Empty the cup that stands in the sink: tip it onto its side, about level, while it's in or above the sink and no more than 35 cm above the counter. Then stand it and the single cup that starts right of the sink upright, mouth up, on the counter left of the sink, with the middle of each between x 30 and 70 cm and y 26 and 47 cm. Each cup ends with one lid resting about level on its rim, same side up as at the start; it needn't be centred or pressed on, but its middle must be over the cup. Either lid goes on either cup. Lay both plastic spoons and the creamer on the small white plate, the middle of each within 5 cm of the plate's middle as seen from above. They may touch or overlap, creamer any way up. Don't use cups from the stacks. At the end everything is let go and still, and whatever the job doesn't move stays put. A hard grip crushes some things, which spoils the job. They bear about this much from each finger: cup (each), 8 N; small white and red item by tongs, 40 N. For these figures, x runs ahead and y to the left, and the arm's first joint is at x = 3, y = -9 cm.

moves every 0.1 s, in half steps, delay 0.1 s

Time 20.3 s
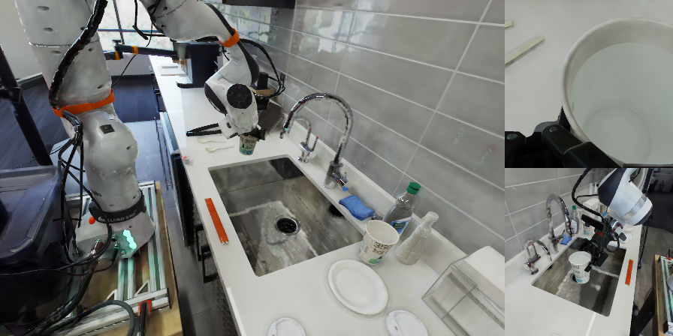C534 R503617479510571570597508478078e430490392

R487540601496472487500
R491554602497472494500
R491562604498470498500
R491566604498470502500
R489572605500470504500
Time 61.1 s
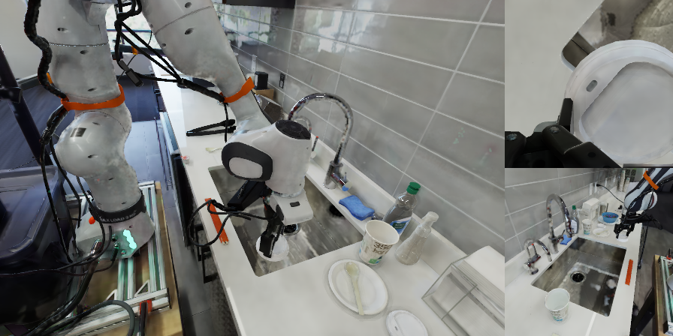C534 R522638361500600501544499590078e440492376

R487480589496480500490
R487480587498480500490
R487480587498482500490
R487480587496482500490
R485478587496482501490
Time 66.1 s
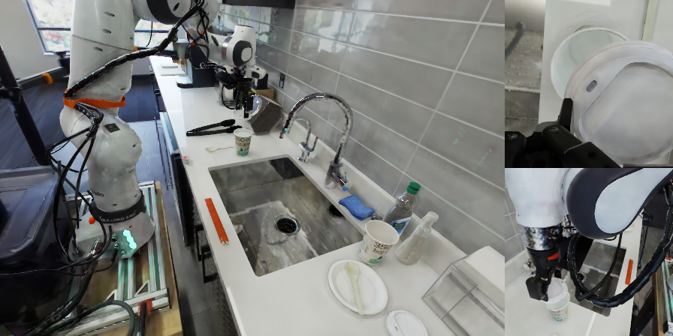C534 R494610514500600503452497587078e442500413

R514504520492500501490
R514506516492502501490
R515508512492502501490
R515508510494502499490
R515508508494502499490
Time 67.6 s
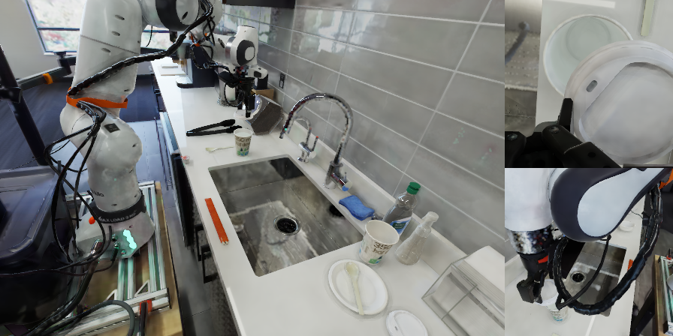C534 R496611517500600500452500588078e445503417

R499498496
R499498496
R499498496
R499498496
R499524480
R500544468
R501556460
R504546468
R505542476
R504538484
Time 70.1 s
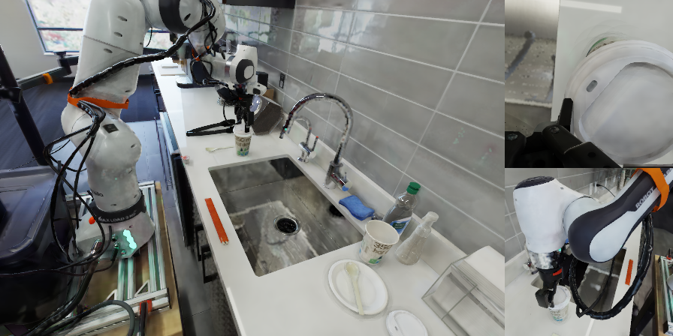C534 R496626510499600499453501588078e447505417

R504508502
R500504502
hold
R496498501
hold
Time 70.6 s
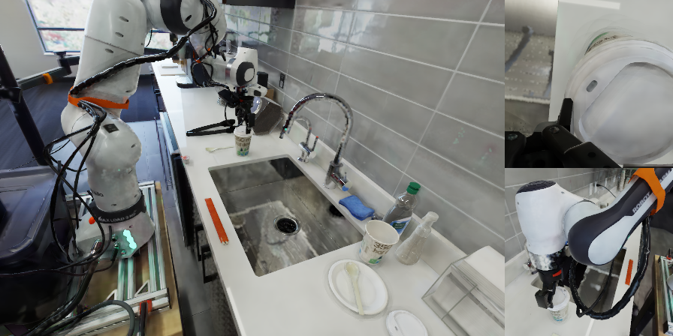C534 R497628511500600500452500587078e448505418

hold
hold
hold
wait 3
R500498500500502500514
R500498500500502500510
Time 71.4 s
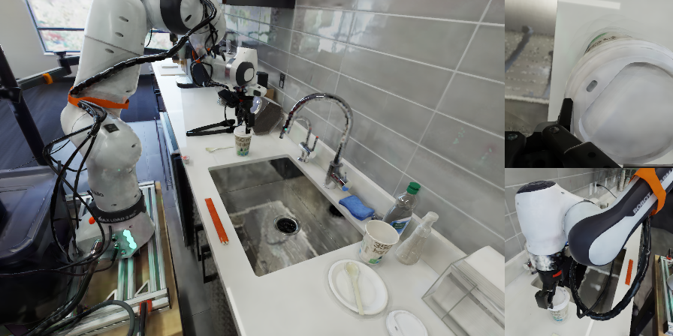C534 R497628511500600500451500587078e447505418

R500498500500502500510
hold
hold
hold
hold
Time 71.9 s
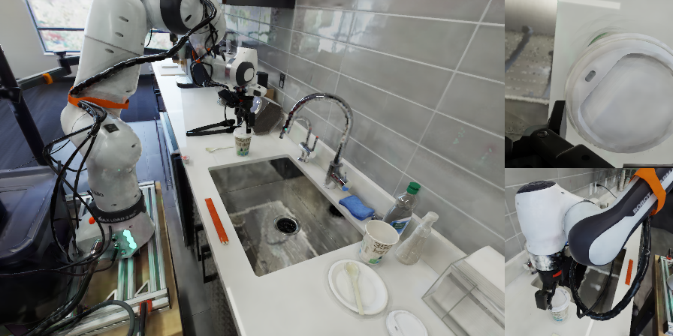C534 R497628511500600500452500587088e447505418

hold
hold
hold
hold
R494464499
R488430500
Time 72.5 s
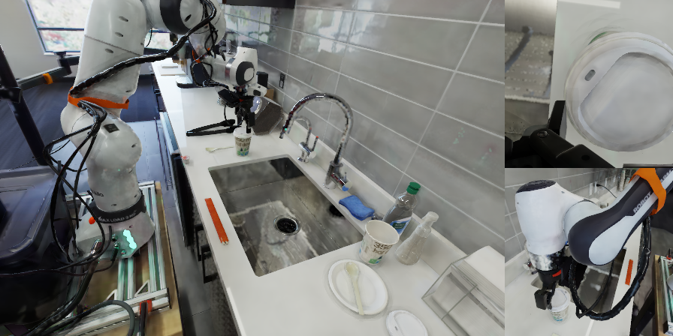C534 R497627511500600500452500588088e447505418

R458428501500500502460
R427440501498500504460
R409462499498500504460
R398494495498502504460
R396514491498502504469
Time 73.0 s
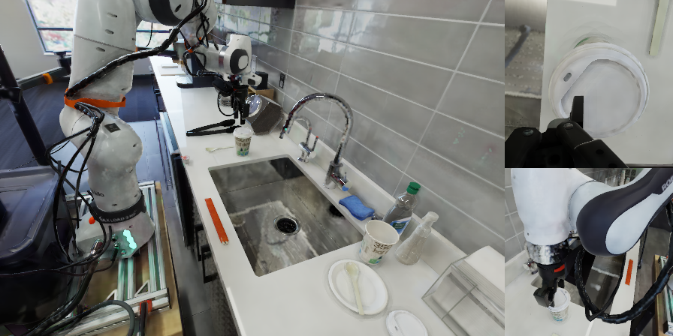C534 R490617513502600501452500588060e442501414

R404522490498504504478
R435518492500502504488
R450522494502504502500
R462524495
R464526496
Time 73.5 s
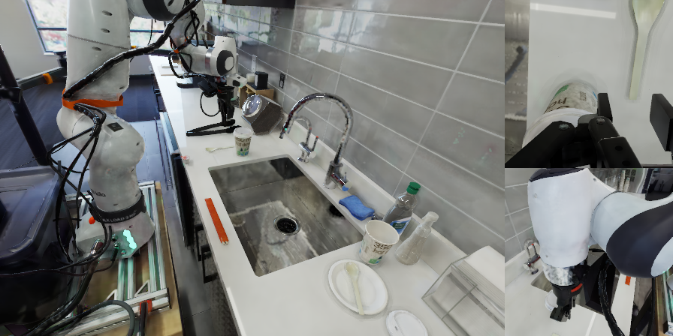C534 R476620512501600499453501588033e438499414

R464526498
R466522500502502502500
R472518501
R476516501
R480514501
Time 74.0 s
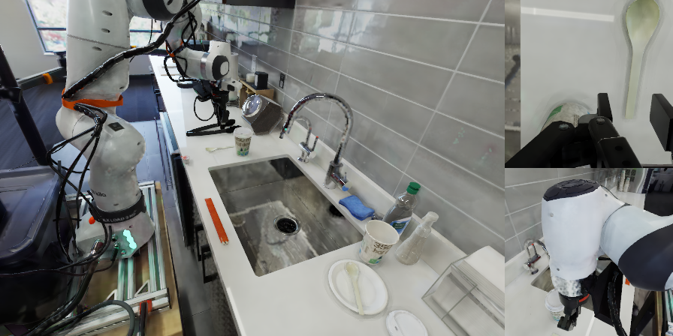C534 R471624511500600499455501589033e437499414

R480514501502502500500
R479516503
R483512504
R488510502
R494506503
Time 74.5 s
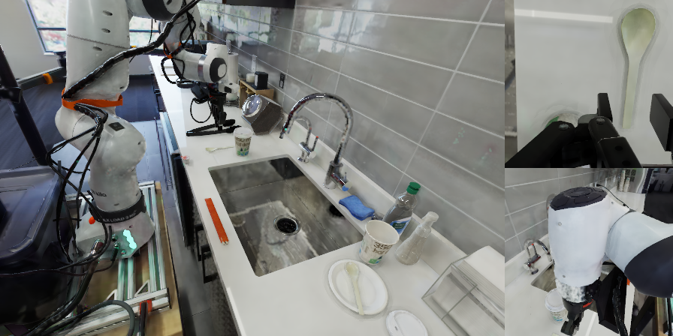C534 R468626511500600500456500590033e436499414

R496506503
R496504503
R496504503
R496504503
R498504502
hold
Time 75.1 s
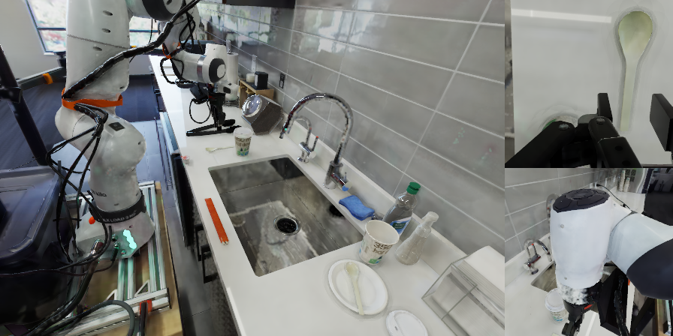C534 R467627511500600500456500590033e436499414

R502502500
R504502500
R504502500
R504502500
hold
hold
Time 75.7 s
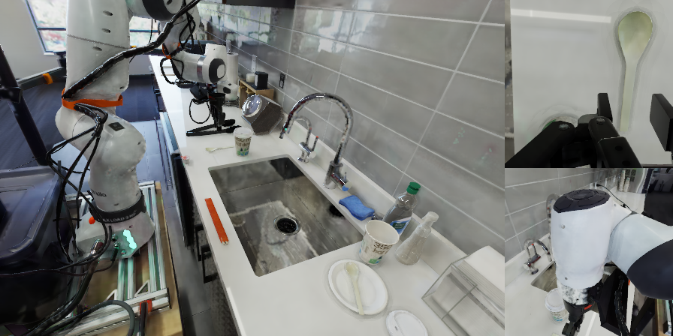C534 R467627511500600500456500590033e436499414

hold
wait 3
R503528510500502500500
R504556519
R503564521500504500500
R503580527
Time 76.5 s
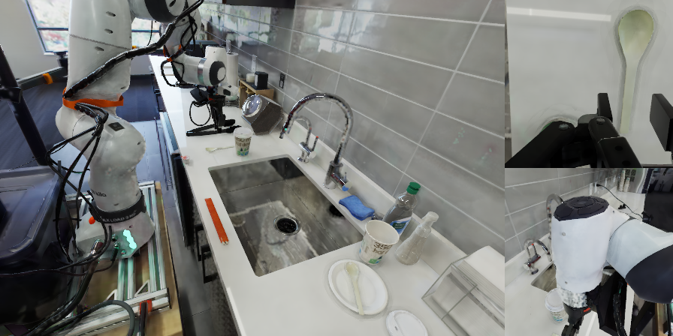C534 R467630512500600501456500590033e438500416

R506586531498506502500
R508584535
R508562531
R509554527
R509546523
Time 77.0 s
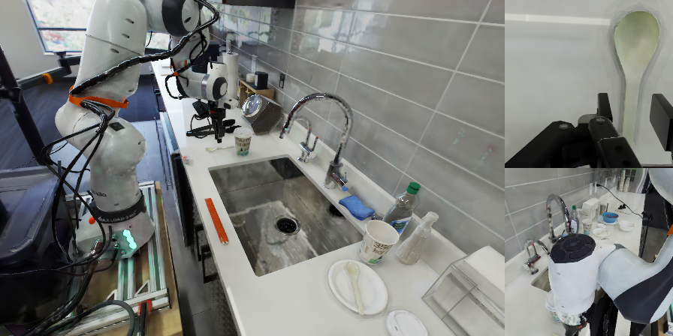C534 R467645515499600500458499591033e443507424

R510542519
R510532517
R508526515
R508522515
R508516513
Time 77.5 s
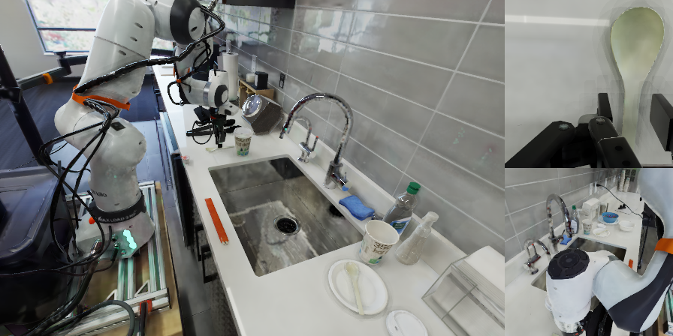C534 R467652516498600500459499591033e446512428

R508516513
R509516511
R509518511
R509518509
R507518509
